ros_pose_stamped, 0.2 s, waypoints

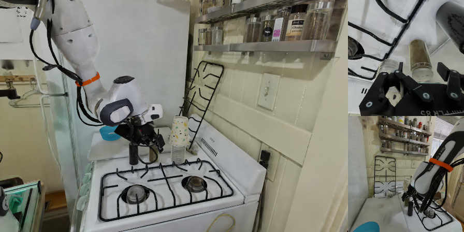R 537 158 87, 40 15 -90, -35 94 0, 73. Camera 252 -535 496, 45 83 -33, 89 -46 5
pose: {position: {x: 0.5369, y: 0.1582, z: 0.0871}, orientation: {x: -0.172, y: 0.960, z: 0.039, w: 0.216}}
gripper: {position: 0.0734}

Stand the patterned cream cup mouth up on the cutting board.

pose: {position: {x: 0.5224, y: 0.1472, z: 0.1267}, orientation: {x: -0.176, y: 0.956, z: 0.053, w: 0.226}}
gripper: {position: 0.0872}
